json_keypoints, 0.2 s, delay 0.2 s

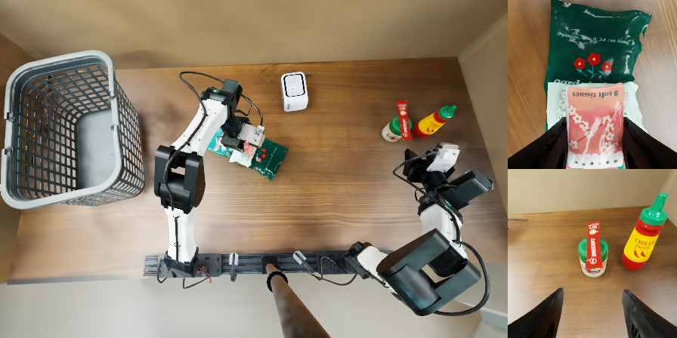R 310 -461 151, 90 -7 -44, -8 -100 -1, 60. L 394 73 71, -11 -31 -94, -93 37 -1, 46. Camera 43 34 905, 29 1 -96, -2 -100 -2
{"right": {"points": [202.5, -452.7, 203.4, 313.5, -420.7, 151.7, 307.0, -500.7, 150.6]}, "left": {"points": [406.8, 110.1, 184.0, 362.7, 84.7, 70.4, 424.4, 60.5, 71.2]}}

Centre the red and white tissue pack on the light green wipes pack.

{"right": {"points": [202.6, -452.6, 203.5, 313.6, -420.7, 151.8, 307.2, -500.7, 150.8]}, "left": {"points": [406.2, 115.3, 173.3, 360.8, 89.8, 60.7, 419.8, 67.5, 59.6]}}
